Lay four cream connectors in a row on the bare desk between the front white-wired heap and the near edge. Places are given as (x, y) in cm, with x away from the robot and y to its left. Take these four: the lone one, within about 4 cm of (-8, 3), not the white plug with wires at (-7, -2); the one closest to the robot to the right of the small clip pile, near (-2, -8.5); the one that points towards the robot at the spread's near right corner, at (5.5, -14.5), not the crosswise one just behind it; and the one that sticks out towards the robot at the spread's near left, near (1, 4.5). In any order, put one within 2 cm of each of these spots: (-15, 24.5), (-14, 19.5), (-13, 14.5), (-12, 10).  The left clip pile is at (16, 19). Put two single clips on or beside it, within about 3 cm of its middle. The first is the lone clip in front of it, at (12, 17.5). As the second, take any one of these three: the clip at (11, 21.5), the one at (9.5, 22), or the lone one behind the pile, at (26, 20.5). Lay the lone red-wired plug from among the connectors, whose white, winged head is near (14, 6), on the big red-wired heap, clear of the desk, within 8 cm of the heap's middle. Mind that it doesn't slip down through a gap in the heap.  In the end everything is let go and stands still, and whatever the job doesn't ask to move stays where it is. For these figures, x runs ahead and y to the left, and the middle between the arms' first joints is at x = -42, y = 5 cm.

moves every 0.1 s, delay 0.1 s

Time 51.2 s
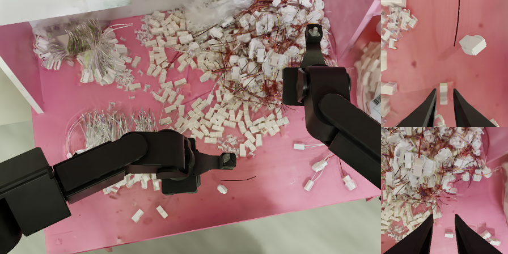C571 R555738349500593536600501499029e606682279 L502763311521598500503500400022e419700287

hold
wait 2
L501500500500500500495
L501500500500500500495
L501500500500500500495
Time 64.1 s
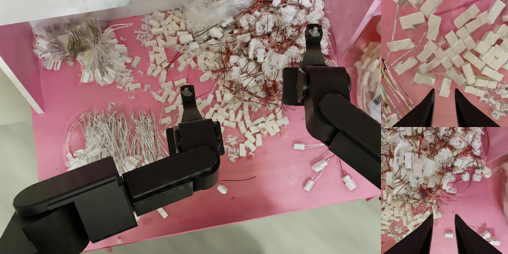C571 R555738349500593536600501499029e606682279 L503763328497598521599500516027e444707288

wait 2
L500500500500499500495
L500500500500499500495
L501500500500500500495
L501500500500500500495
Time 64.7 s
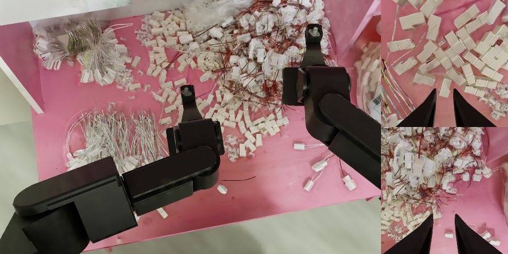C571 R555738349500593536600501499029e606682279 L503763328497598521599500516022e444707288

L500500500500500500495
L500500500500500500495
L500500500500500500495
L500500500500500500495
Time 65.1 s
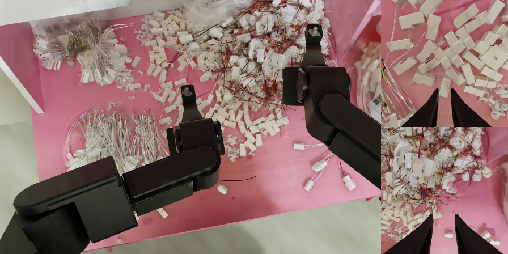C571 R555738349500593536600501499029e606682279 L503763328497598521599500516015e444707288

L500500500500500500495
L500500500500500500495
L500500500500500500495
L500500500500500500495
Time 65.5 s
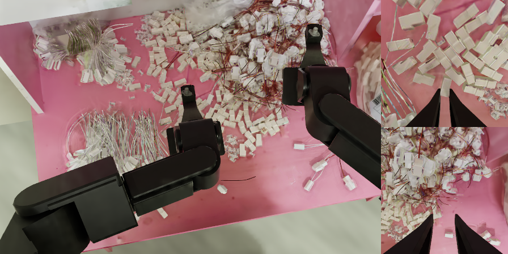C571 R555738349500593536600501499029e606682279 L503763328497598521599500516011e444707288

L500500500500500500495
L500500500500500500507
hold
hold
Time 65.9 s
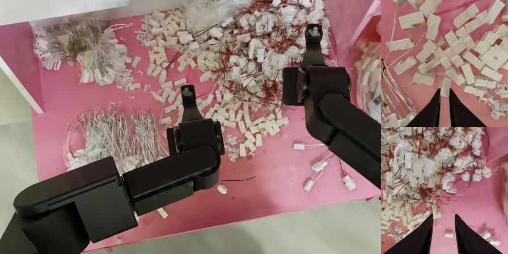C571 R555738349500593536600501499029e606682279 L503763328497598521599500516011e444707288

hold
L500494500
L500488501
L500479503
L500473505
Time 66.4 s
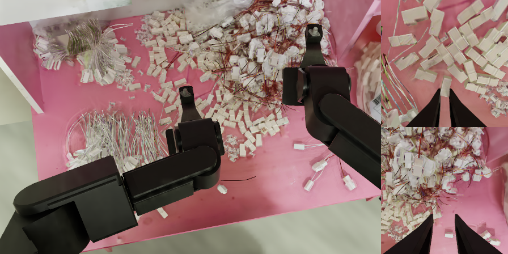C571 R555738349500593536600501499029e606682279 L503762327497598518598500518011e444706288

L497468497504510500500
L491471486504517501500
L485482475503518501500
L486489471503517501500
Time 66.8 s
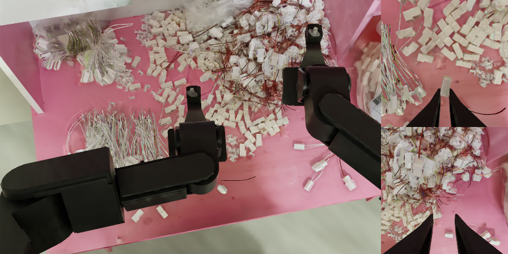C571 R555738349500593536600501499029e606682279 L504752321500598519600499505011e440700293

L490492473502514501500e479489504
L488495472502514500500e479489503
L485494472503516500500
L483495474502513501500
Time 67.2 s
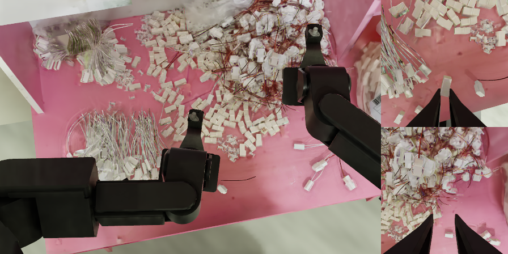C571 R555738349500593536600501499029e606682279 L501751309505598519599498485011e432698293

L479497475501513501500
L475497475502515501500
L471498478502512501500
L467499482501513501500
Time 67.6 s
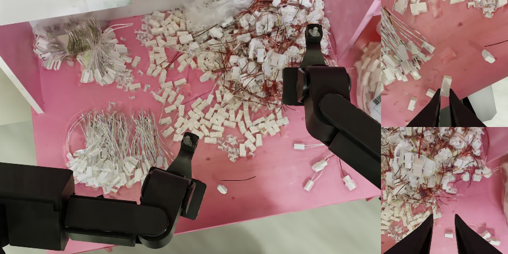C571 R555738349500593536600501499029e606682279 L495750300508598519594499466011e423696292

L465499484501515500500
L462501485499511501500
L461502485499510502500e458483485
L463500486500513501500e457479484
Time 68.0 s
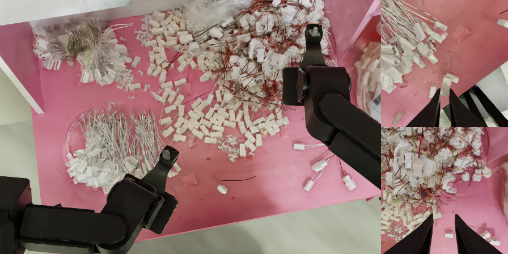C571 R555738349500593536600501499029e606682279 L484750295512598519586499449011e407692287

L462499488500511502500
L460502493501510502500
L465505492500513501500
L462505494500510502500
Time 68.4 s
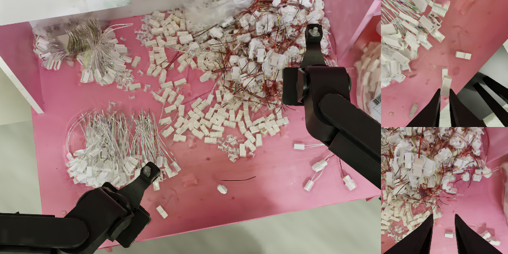C571 R555738349500593536600501499029e606682279 L473752290516598515574498433011e394687281

L471509499501509502500
L481513501501509502500
L485515502501507503500
L482513504501504503500
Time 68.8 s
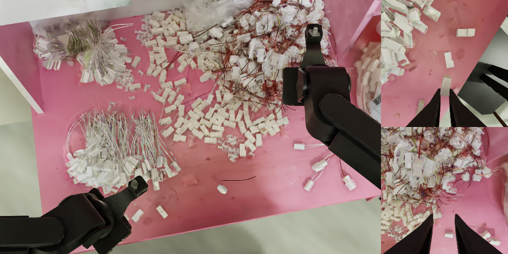C571 R555738349500593536600501499029e606682279 L467756287519597512563497422011e387682277

L484509505501504503500
L485508505502501503500
L488507506502499502500e495500495
L490506503
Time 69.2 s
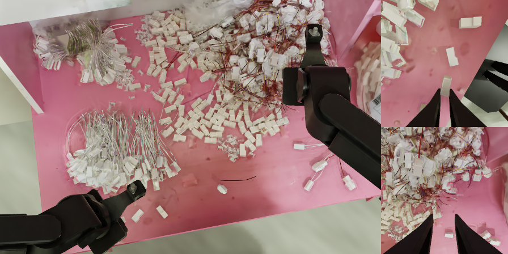C571 R555738349500593536600501499029e606682279 L465759288519598511559498419011e386682277

L490506502
L492506502
L492505502
L493504501
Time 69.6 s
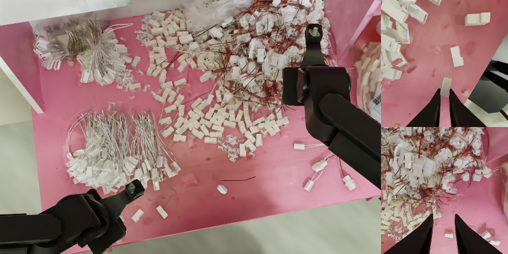C571 R555738349500593536600501499029e606682279 L464761288518598511559498420011e386682276

L494503501
L494502501
L494501501
L495501500
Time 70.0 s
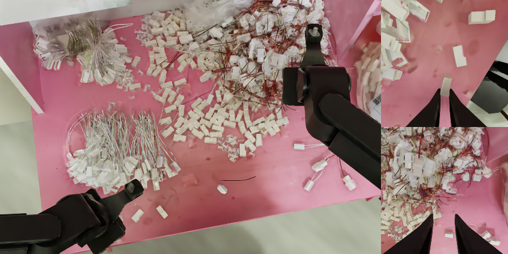C571 R555738349500593536600501499029e606682279 L464762289518598511560498420011e386683276

L495501500
L495501500
L495501500
L496500500
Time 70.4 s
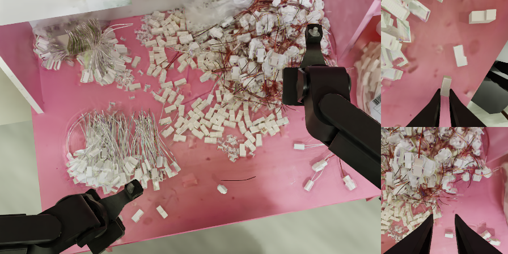C571 R555738349500593536600501499029e606682279 L464762289518598512559499420011e386683276

L498500500
hold
hold
hold
L499500500500500500515
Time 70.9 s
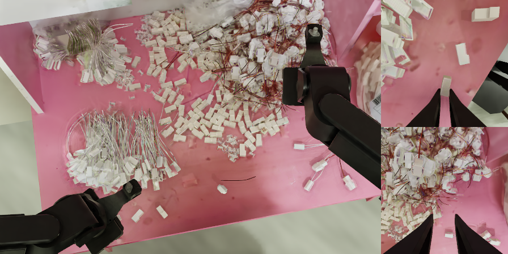C571 R555738349500593536600501499029e606682279 L463762289517598512560499420011e386682276

L500499500500500500515
L500495502500500500510
L501490504
L501479504
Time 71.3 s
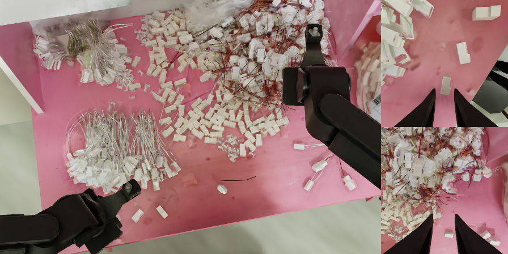C571 R555738349500593536600501499029e606682279 L462762289517598512560500420025e385682276

L502469505
L506455511500493498500
L506450515499484499500
L510459527500486498500
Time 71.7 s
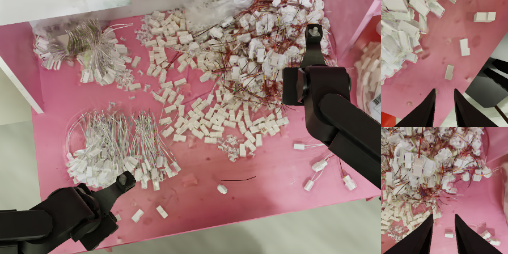C571 R555738349500593536600501499029e606682279 L460752290512599510567499426025e384678276

L513473533499490498500
L511481541500489499500e512500514
L511487533501493499500e511501512
L509492532501492499500
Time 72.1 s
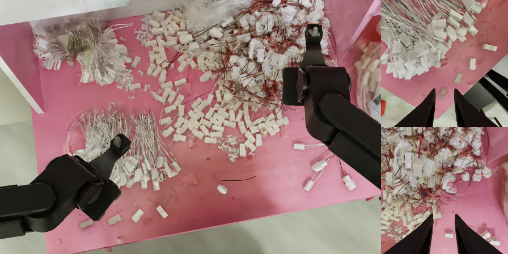C571 R555738349500593536600501499029e606682279 L462743301511599510579498438025e386676279

L509496535498490500500
L511495545499488500500
L510493537501492499500
L508494534500492499500
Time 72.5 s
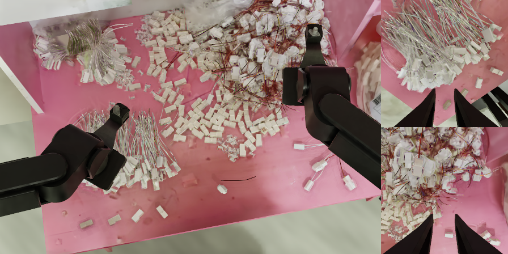C571 R555738349500593536600501499029e606682279 L462743312508599509587498450025e390677283

L508495537499489500500
L512494546500488500500
L512493535500492499500e520491520
L509494533499491499500e519490519
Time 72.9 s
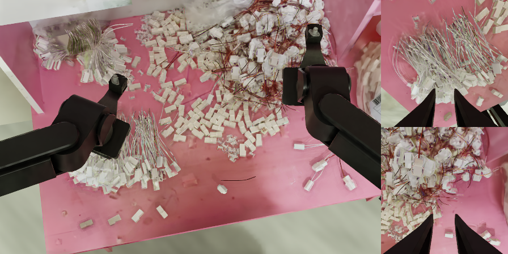C571 R555738349500593536600501499029e606682279 L463743325506600507593497463025e396677288

L507494537499490501500
L510497542498488501500
L511495532499492500500
L509496534500491499500
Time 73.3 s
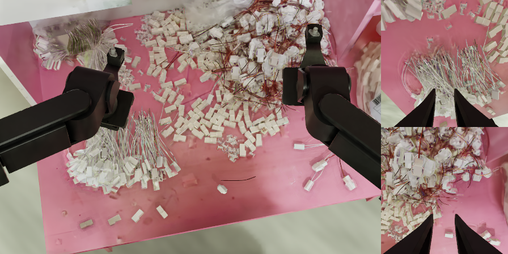C571 R555738349500593536600501499029e606682279 L464744337503600505597499477025e403675294

L509500536499489499500
L511503542498487500500e536494522
L512498531499492499500e529490518
L507505524501492502500
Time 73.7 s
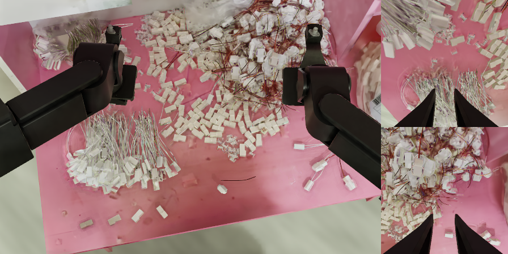C571 R555738349500593536600501499029e606682279 L465746348502600502600498492025e411675298

L505517513498490501500
L509522508497490500500
L512521502497492499500
L511511501497495499500
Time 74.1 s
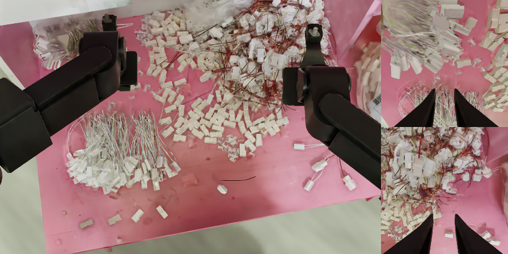C571 R555738349500593536600501499029e606682279 L464751355499600502600501505025e418676301

L514506502
L518504502
L519504499
L518505498500501497500
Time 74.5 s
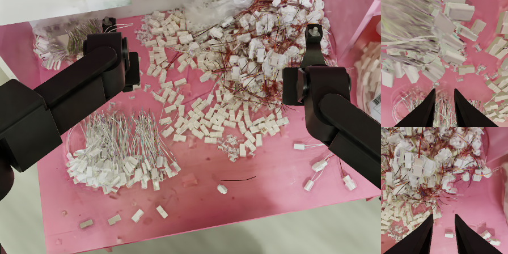C571 R555738349500593536600501499029e606682279 L465754355498600501600502509025e422678301

L516506498
L515505498
L516504498
L517503499
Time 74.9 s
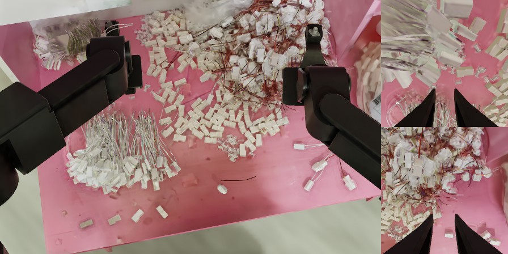C571 R555738349500593536600501499029e606682279 L466757355498600501600502509025e423679301

L516503499
L516503498
L515502498
L514500498
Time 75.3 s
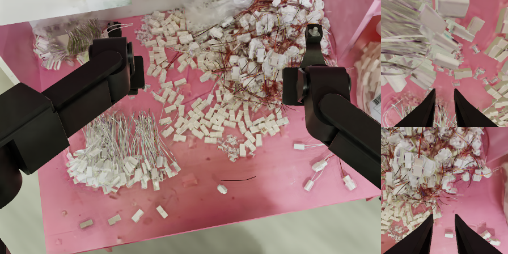C571 R555738349500593536600501499029e606682279 L467758355498600501600502509025e424680301

L514500499
L514499499
L514499498
L511499499
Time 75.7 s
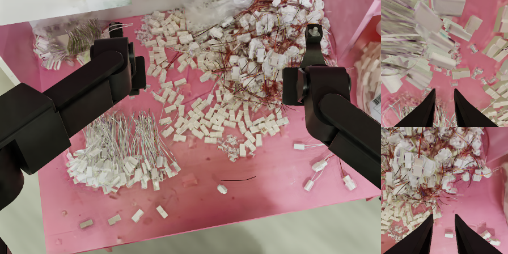C571 R555738349500593536600501499029e606682279 L468758355499600501600501509025e425680301

L506500499
L503500499
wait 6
L502503500
L504506500
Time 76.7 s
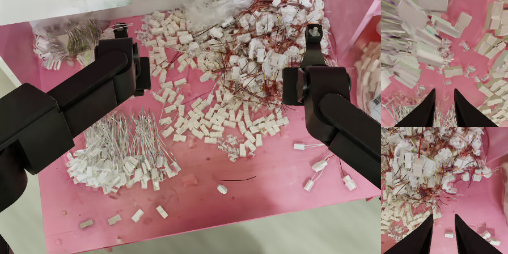C571 R555738349500593536600501499029e606682279 L470758355500600501600500508025e426681302

L504509499
L499509499
L496508500
L496507501
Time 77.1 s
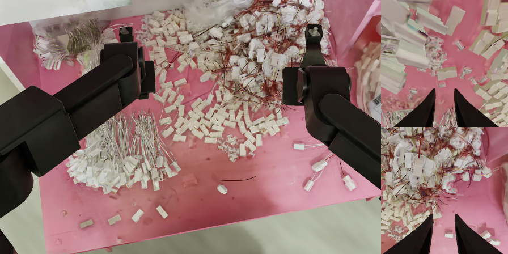C571 R555738349500593536600501499029e606682279 L472761354501600501600499508025e428682301

L497505501
L498505501
L498504501
L498504500
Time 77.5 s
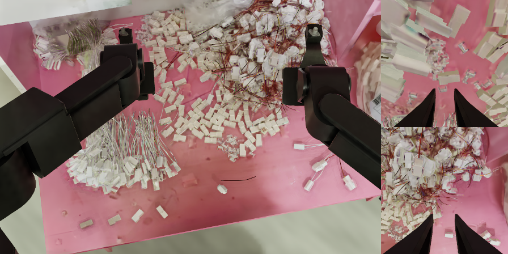C571 R555738349500593536600501499029e606682279 L472763354501600501600499508025e428683301

L498503500
L498502500
hold
L498500501
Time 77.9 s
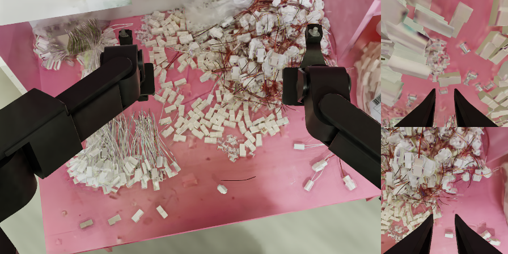C571 R555738349500593536600501499029e606682279 L472763354501600501600499508025e428683301

hold
L498500501
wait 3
L500500501500500500495
L499500501500500501495
L500500501500500501495
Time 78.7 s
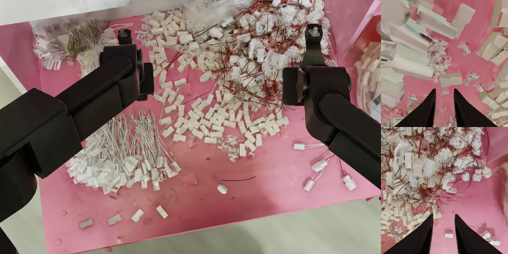C571 R555738349500593536600501499029e606682279 L471763354501600500600499509022e428683301

L501500500500500500495
L501500501500500500495
L502500500500501500495
L503500500500501500495
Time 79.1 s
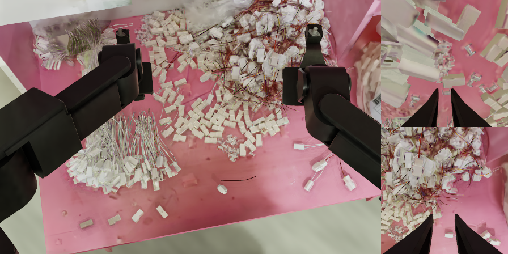C571 R555738349500593536600501499029e606682279 L470764355500600500600500510016e428683301

L503500500500501500495
L503500500501501500495
L503500500500501500495
L503500498500501500495
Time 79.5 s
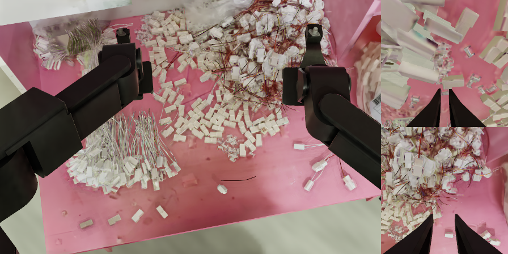C571 R555738349500593536600501499029e606682279 L471763355500600501600500509010e429683301

L500500500500500500495
L499500499500500500495
L498500500500500501508
hold
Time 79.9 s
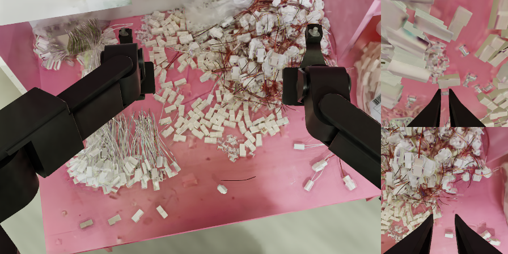C571 R555738349500593536600501499029e606682279 L472763355501600501600499509010e429683301

L497500500
hold
L498500500
L497500501
L497500500
L498500500
hold
L499497503
L499493506
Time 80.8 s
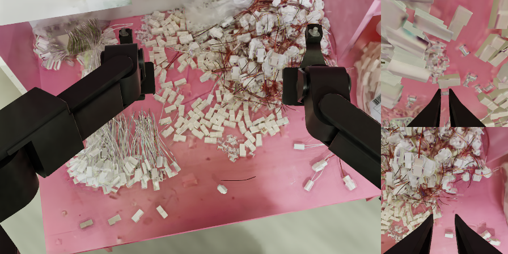C571 R555738349500593536600501499029e606682279 L472763355500600500600500508010e429683301

L499488508
L499483511
L500483512504507500500
L500487509505515501500
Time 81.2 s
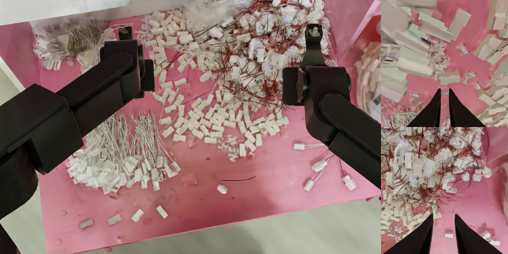C571 R555738349500593536600501499029e606682279 L472761356500600499600500506010e429682302

L497490504505519503500
L493489504506518503500
L494486506506518503500
L496485506506519503500
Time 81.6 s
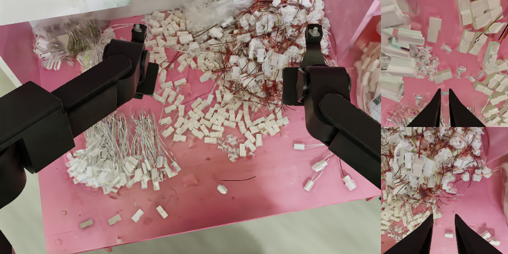C571 R555738349500593536600501499029e606682279 L472759356497600505598504480010e426678303

L497485506506519502500
L496485506506518502500
L493487508506518503500
L493488510506518502500e488492498
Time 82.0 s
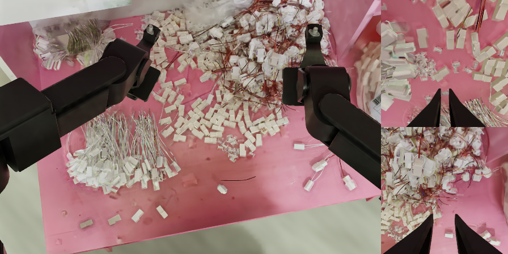C571 R555738349500593536600501499029e606682279 L472756357497599512588509454010e423675303

L492490511506518502500e489493498
L492492511505516501500
L491492513506517502500
L490493515506517503500
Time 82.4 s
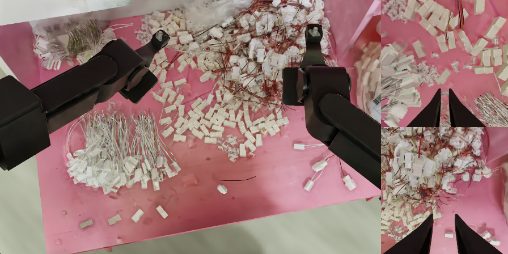C571 R555738349500593536600501499029e606682279 L472754358499598519571514431010e420672303

L488496513506516504500
L486498513506515504500
L488499509504508502500
L488500508
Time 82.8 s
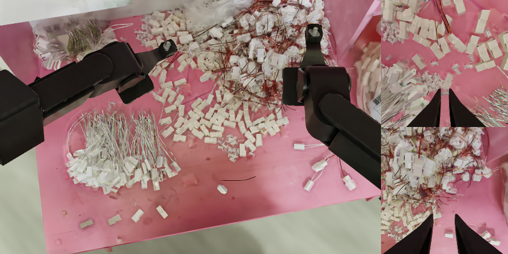C571 R555738349500593536600501499029e606682279 L472755360502597526550521416010e420669304

L491500507
L492502506
L493503504
L495503504
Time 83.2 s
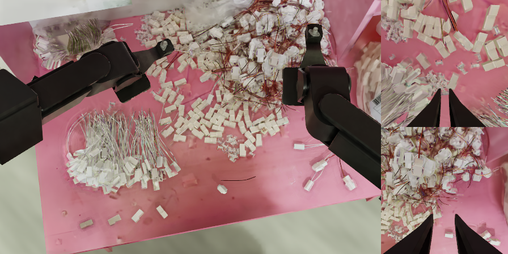C571 R555738349500593536600501499029e606682279 L471756362502596527550523417010e420669304

L497503503
L498503502
L498502501
L499502500
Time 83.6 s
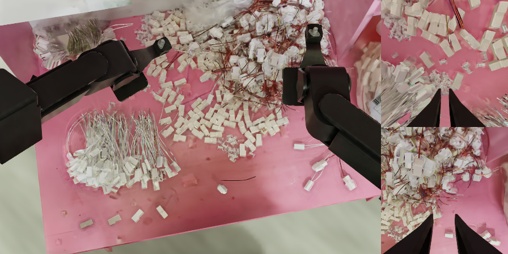C571 R555738349500593536600501499029e606682279 L469756363501596528551524417010e420669304

L499502500
L499502500
hold
hold
hold
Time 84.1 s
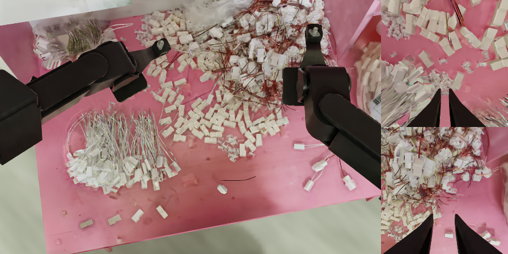C571 R555738349500593536600501499029e606682279 L469757363501596528551524417010e420670304

hold
L501502501
L502505502
L502505501
L506506500
L508505500
